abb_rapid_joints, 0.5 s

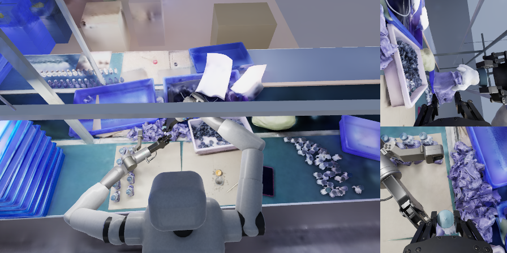R joints 92 15 -88 -63 48 42 56, 515 93 243, 5 59 -81, 100 -7 1, 27. L joints -23 53 45 -96 -139 24 -12, 484 66 184, 56 -83 0, 0 0 100, 28. Camera -93 -19 1209, 53 -3 -85, -4 -100 0
T_ROB_R: MoveAbsJ [92.3,15.0,-87.8,-63.1,47.8,41.5,55.6], vmax, fine, tool0;
T_ROB_R: g_MoveTo 27.5;
T_ROB_L: MoveAbsJ [-22.8,52.6,45.4,-96.2,-139.3,23.5,-11.9], vmax, fine, tool0;
T_ROB_L: g_MoveTo 27.7;

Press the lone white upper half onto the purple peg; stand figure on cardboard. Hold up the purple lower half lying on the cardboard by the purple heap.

T_ROB_R: MoveAbsJ [92.1,15.3,-87.9,-63.5,47.8,41.6,55.4], vmax, fine, tool0;
T_ROB_R: g_MoveTo 0.0;
T_ROB_L: MoveAbsJ [-21.9,52.1,43.9,-96.4,-139.3,24.1,-10.9], vmax, fine, tool0;
T_ROB_L: g_MoveTo 41.7;
